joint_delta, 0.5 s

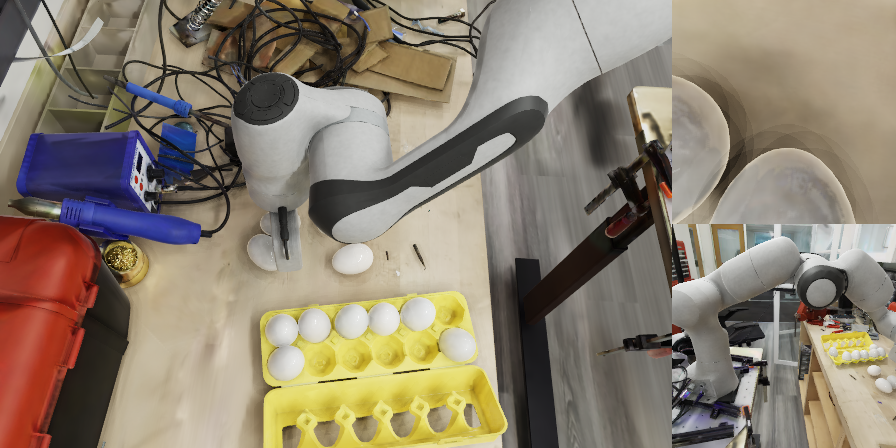R joints -6 64 12 -66 -14 128 42, 759 25 30, 1 0 -100, 19 -98 0, 44. Camera 666 364 711, 2 -45 -89, -100 -6 1

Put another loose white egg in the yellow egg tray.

R468334517318505509479496
